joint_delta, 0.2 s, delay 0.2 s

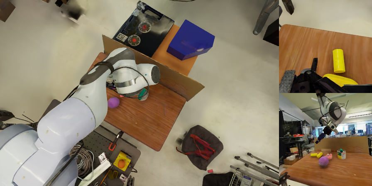R joints 0 36 -6 -100 47 107 43, 596 109 138, -19 68 -70, 96 27 0, 88. Camera 461 -167 1056, 15 8 -98, 54 -84 1

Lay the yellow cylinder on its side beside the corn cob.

R500504501503502504499499
